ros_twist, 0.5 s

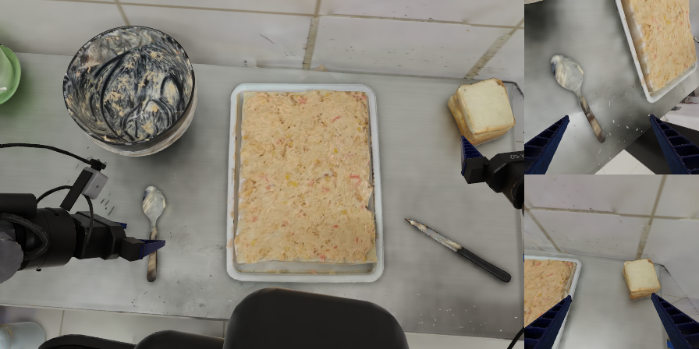R 442 -311 228, 78 23 -58, 27 -96 -3, 103. L 225 250 101, 27 -57 -78, -24 -82 51, 103. Camera 136 22 1001, 24 3 -97, 14 -99 0

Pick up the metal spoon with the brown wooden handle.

right_twist: {linear: {x: 0.000, y: 0.000, z: 0.000}, angular: {x: 0.00, y: 0.00, z: 0.00}}
right_gripper: {position: 0.103}
left_twist: {linear: {x: -0.022, y: -0.040, z: -0.072}, angular: {x: 0.42, y: 0.44, z: 0.12}}
left_gripper: {position: 0.103}
